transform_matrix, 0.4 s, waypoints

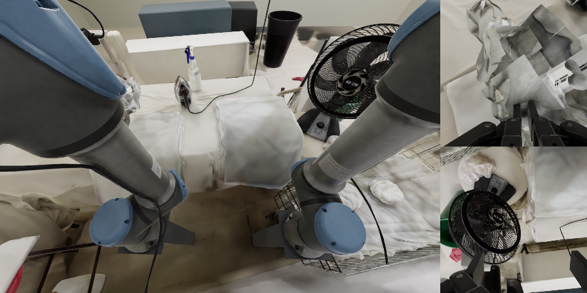R 261 -538 721, 47 3 -88, -3 100 2, 87. L 514 506 297, 26 -4 -96, -17 -99 0, 9. Camera -49 3 660, 57 3 -82, 3 -100 -1
right matrix: -0.880 -0.025 0.475 0.261 -0.013 0.999 0.030 -0.538 -0.475 0.020 -0.880 0.721; gripper: 0.087
left matrix: 0.950 -0.169 0.262 0.514 -0.164 -0.986 -0.041 0.506 0.265 -0.005 -0.964 0.297; gripper: 0.009

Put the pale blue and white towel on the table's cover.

left matrix: 0.957 -0.143 0.254 0.519 -0.139 -0.990 -0.034 0.508 0.256 -0.002 -0.967 0.300; gripper: 0.000
